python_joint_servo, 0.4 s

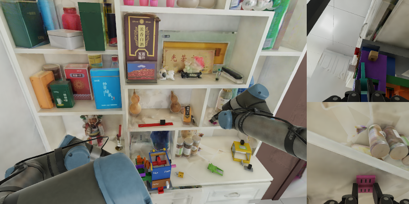R joints -85 -97 -105 -36 103 159, 639 -321 270, 47 27 -84, -49 87 0, 25. L joints -63 -84 -129 -83 45 -71, 405 151 160, 4 -75 -65, 95 24 -21, 12. Camera -95 108 817, 86 -9 -50, -8 -100 3
right.servo_j([-1.481, -1.691, -1.840, -0.626, 1.792, 2.783])
right.gripper.move(0.025)
left.servo_j([-1.105, -1.474, -2.253, -1.445, 0.790, -1.247])
left.gripper.move(0.012)

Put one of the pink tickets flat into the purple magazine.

right.gripper.move(0.000)
left.servo_j([-1.148, -1.480, -2.245, -1.350, 0.818, -1.110])
left.gripper.move(0.000)
